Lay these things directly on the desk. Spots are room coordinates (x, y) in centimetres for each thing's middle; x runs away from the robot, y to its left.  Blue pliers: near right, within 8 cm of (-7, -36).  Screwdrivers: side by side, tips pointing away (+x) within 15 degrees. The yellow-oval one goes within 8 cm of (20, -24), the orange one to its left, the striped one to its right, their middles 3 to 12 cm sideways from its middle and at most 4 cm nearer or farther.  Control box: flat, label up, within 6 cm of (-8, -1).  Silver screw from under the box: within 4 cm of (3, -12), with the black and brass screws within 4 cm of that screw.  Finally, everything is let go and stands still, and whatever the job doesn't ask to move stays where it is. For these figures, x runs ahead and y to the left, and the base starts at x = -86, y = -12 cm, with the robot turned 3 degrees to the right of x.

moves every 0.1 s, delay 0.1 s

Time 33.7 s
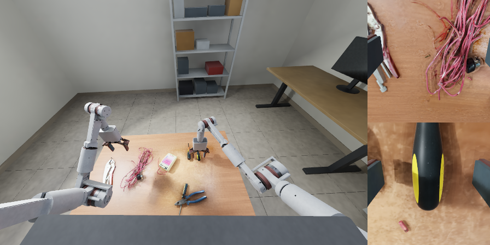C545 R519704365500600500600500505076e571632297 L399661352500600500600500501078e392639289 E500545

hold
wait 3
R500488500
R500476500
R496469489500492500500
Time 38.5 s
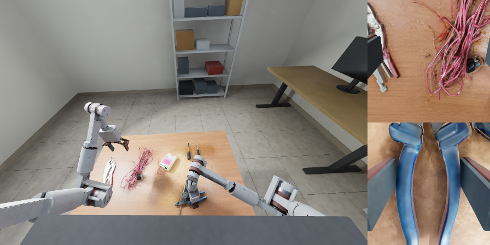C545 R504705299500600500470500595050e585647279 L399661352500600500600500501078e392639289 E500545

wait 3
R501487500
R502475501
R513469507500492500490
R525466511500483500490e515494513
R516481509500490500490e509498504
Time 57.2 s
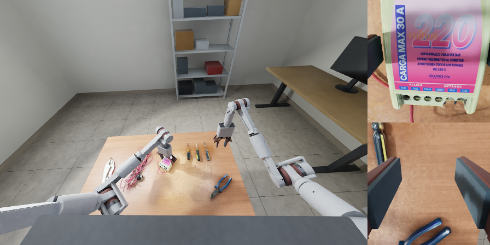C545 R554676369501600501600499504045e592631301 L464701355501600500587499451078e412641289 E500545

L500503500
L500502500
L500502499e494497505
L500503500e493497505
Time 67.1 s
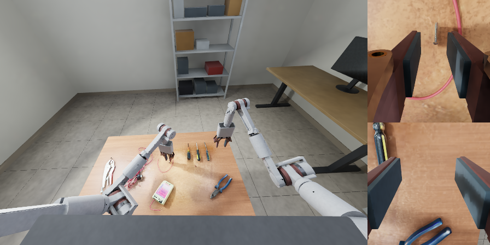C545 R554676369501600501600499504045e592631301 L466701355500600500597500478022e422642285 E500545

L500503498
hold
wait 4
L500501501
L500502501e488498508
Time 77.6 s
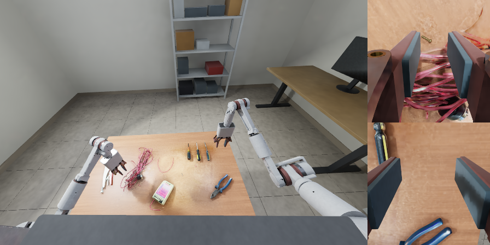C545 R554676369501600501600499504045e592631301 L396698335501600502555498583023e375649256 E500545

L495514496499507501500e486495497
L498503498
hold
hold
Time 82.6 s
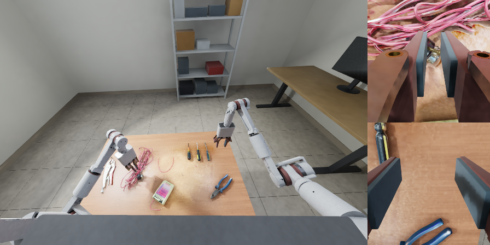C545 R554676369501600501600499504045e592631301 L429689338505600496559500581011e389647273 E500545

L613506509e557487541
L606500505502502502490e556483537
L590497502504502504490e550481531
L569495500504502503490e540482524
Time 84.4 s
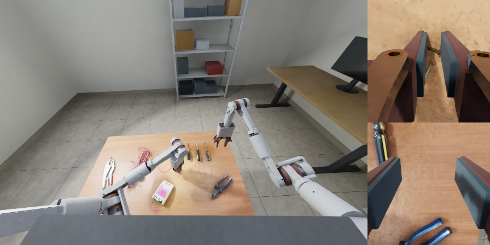C545 R554676369501600501600499504045e592631301 L484704340500600501561499580011e419642286 E500545

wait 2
L500500500500501500514
L500500500500501500510
L500500500500500500508
hold
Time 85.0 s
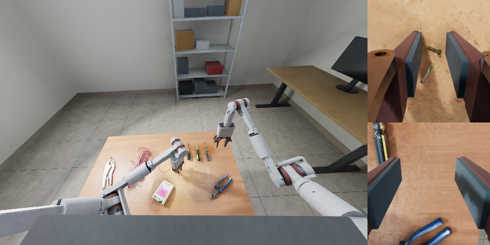C545 R554676369501600501600499504045e592631301 L484704340500600501561499579020e419642286 E500545

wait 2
L499491500
L498481500
L492475503
L485474505
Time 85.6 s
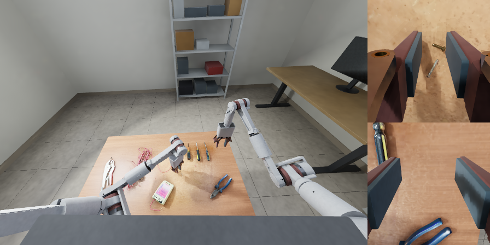C545 R554676369501600501600499504045e592631301 L483698340500600500561500579020e418642287 E500545

L479472506
L475471506
L473470507
L471470507
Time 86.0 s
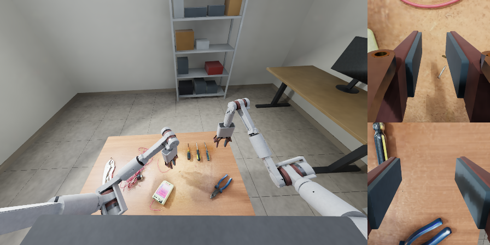C545 R554676369501600501600499504045e592631301 L472685342500600500561500579020e413640290 E500545

L483483505e485495508
L496496503e492497505
hold
hold
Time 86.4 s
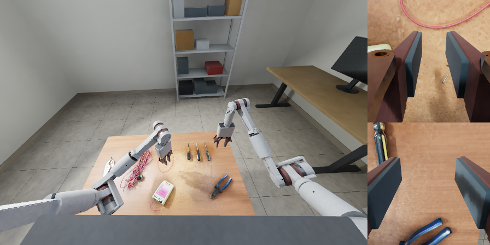C545 R554676369501600501600499504045e592631301 L467680344500600500561500579020e409639292 E500545

hold
L495501502e497500500
L482504509e491501499
L464508518498499500500e484501498
L447511524497499501500e478500498
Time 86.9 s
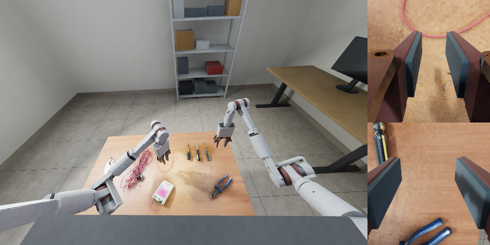C545 R554676369501600501600499504045e592631301 L460682348500600499561501579020e405639292 E500545

L431512528e471500497
L418512529498499500500e466500495
L407511527e464498495
L402507524e464497494
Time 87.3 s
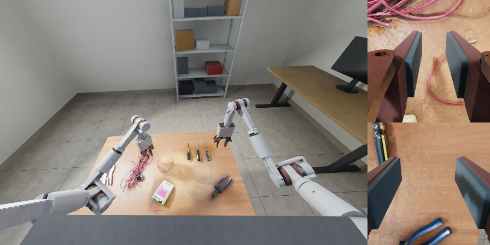C545 R554676369501600501600499504045e592631301 L426687360500600496562503578020e392639290 E500545

L399503518e464496493
L400499512501498500500e466495492
L405496507e468494492
L417495502502498500500e472494492
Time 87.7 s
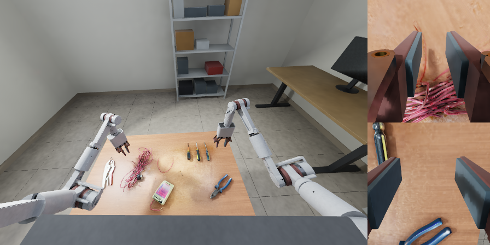C545 R554676369501600501600499504045e592631301 L383688365500600497561503579020e378637287 E500545

L431493500503499500500e477495492
L449494498e484496495
L471496498e491497497
L489498500e496499498
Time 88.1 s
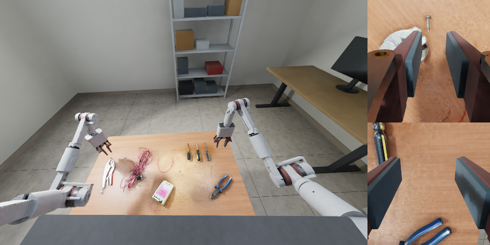C545 R554676369501600501600499504045e592631301 L360686365500600499560501580020e371635285 E500545

L498499501
hold
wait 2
L498517503501502499500e496502495
L494548506501505499500e490502489
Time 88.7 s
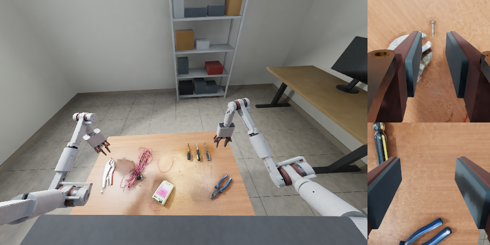C545 R554676369501600501600499504045e592631301 L360688367501600501561498579020e369635284 E500545

L492553502499504500500e489501490
L495526497e494500495
L498505498
hold
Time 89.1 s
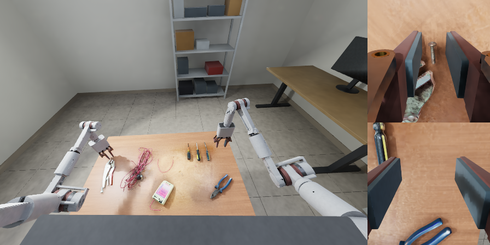C545 R554676369501600501600499504045e592631301 L358702367501600500564500577020e367635282 E500545

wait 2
L500501500
L500502500
L500502500
L500502500
L500503500
L500503500
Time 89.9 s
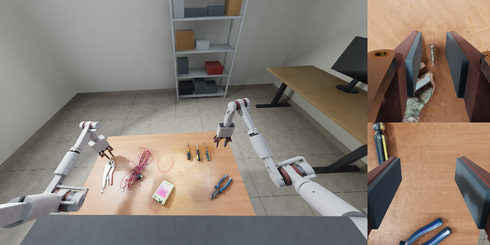C545 R554676369501600501600499504045e592631301 L358703367501600500564500577020e367635282 E500545

hold
L500502500
L500502500
L501502500
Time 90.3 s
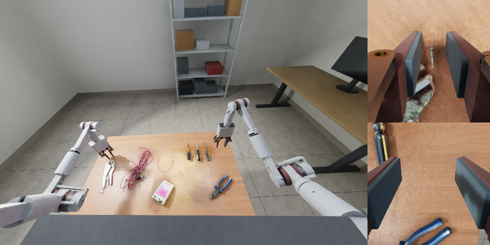C545 R554676369501600501600499504045e592631301 L358703367501600500564500577020e367635282 E500545

L500503500
L500503500
L500502500
L500502500
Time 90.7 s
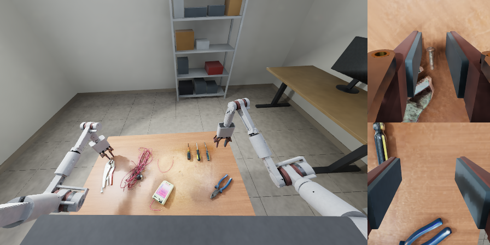C545 R554676369501600501600499504045e592631301 L358704367501600500564499577020e367635282 E500545

L500503500
L500503500
L500500500
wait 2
L500500499
L501499499
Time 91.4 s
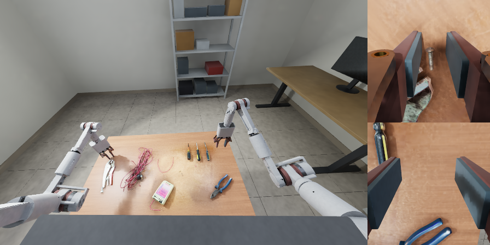C545 R554676369501600501600499504045e592631301 L358704367501600500564499577021e367635282 E500545

hold
hold
L500500500500500500479
L500500500500500500479
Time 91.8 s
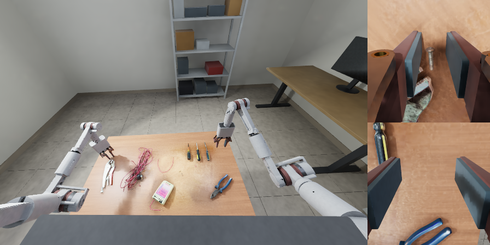C545 R554676369501600501600499504045e592631301 L358704367500600500564500577010e367635282 E500545

L500500500500500500490
L500500500500500500494
L500500500500500500494
L500500500500500500494
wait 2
L500488500
L500477500
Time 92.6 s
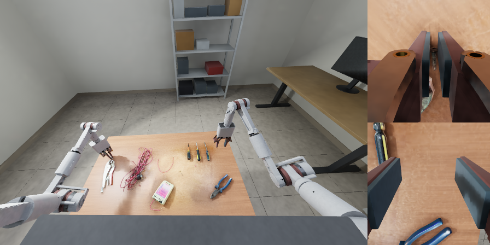C545 R554676369501600501600499504045e592631301 L359703366501600499564500576007e367635282 E500545

L505472499500491500494
L511469498500483500494
L521467496501482500494
L527465494501481500494
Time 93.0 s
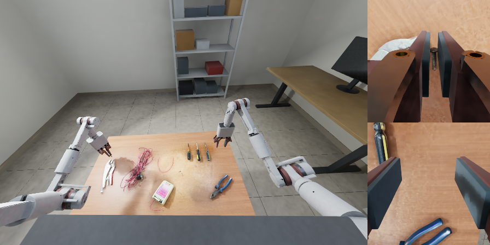C545 R554676369501600501600499504045e592631301 L363689365500600499547501588007e371636284 E500545

L532465493501482499494
L536464493501483499494
L522480497501491500494
L507496501
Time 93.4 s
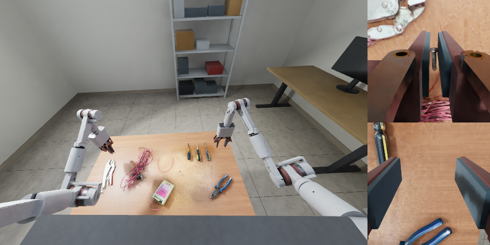C545 R554676369501600501600499504045e593631301 L376676363501600501526499597007e380638286 E500545

hold
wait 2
L505502500e502500501
L520507499498500500494e507502500
L540513497497500501494e514504500
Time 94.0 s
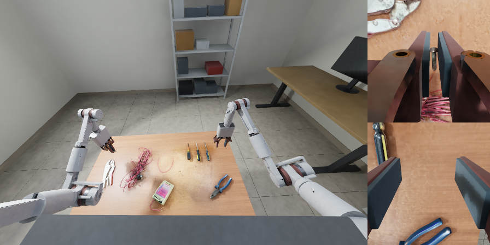C545 R554676369501600501600499504045e592631301 L378677362500600500525500597007e383639286 E500545

L558518495497500502494e521507499
L574521491497501502494e527509498
L586520487498502501494e532509497
L595518481499502501494e536509495
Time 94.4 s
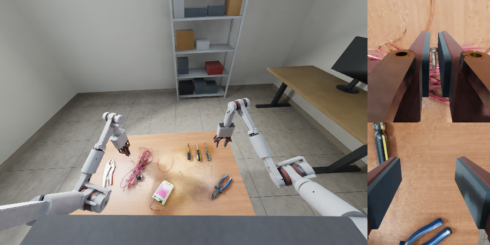C545 R554676369501600501600499504045e592631301 L409686359498600495525505597007e394641286 E500545

L600515474e538508494
L600511469e539506494
L596506466501501499494e538505493
L589501464502502499494e535504492
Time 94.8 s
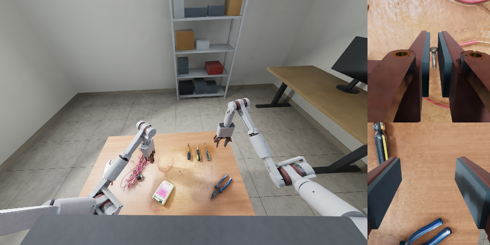C545 R554676369501600501600499504045e592631301 L451690346497600496525504597007e409644283 E500545

L577497465503502498494e532502492
L563495469503501498494e526501493
L547495475502501498494e520500495
L527497485e511500497
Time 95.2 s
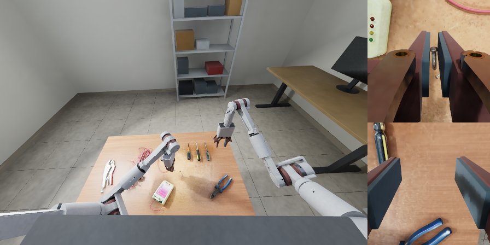C545 R554676369501600501600499504045e592631301 L479689333500600500526500597007e420645281 E500545

L509499494e504500499
hold
hold
hold
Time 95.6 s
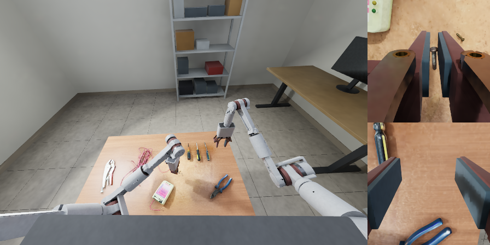C545 R554676369501600501600499504045e592631301 L481689332500600501527500596007e421646279 E500545

hold
L501515501e497502497
L501544501e490507489
L498550498e489508488
L497525497e494504494
L498505499
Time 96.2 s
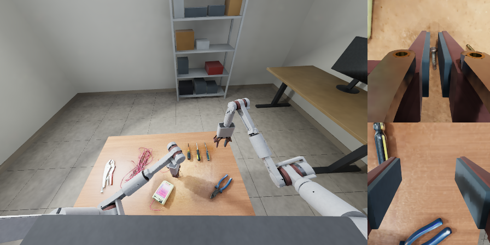C545 R554676369501600501600499504045e592631301 L481704331500600500526500597007e419647276 E500545

hold
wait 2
L500500500500500500516
L500500500500500500516
L500500500500500500513
